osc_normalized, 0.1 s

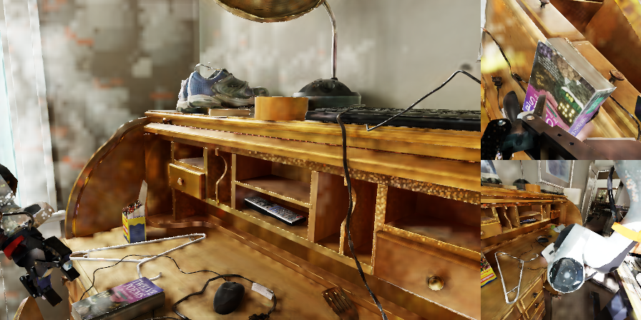R 493 14 52, 26 -75 -61, -20 58 -79, 85. Camera 232 -658 461, 77 61 -18, 62 -79 1

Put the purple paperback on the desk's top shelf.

[0.008, -0.039, -0.034, 0.000, 0.000, 0.000, -0.99]
